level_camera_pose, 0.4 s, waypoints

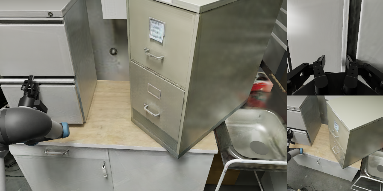R -538 623 928, -1 -40 92, 0 92 40, 50. Camera 976, 0 61 79, 100 0 0
R365656482499460592500592540050

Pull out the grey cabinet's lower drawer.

R366654474499459591500591541050
